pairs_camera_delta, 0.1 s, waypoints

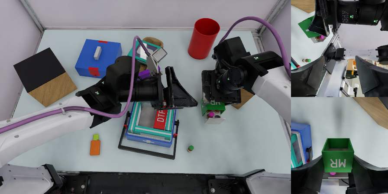R 233 15 619, 1 17 99, 100 2 -2, 60. L 109 15 500, 97 -3 26, 25 -13 -96, 74. Camera 707, -1 -45 -89

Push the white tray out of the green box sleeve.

R: position x=+24 y=-12 z=+42 rotation rx=+2.2 ry=+7.6 rz=+13.8 grip=-41 | L: position x=+28 y=+1 z=+26 rotation rx=+17.3 ry=-20.4 rz=-7.9 grip=-1
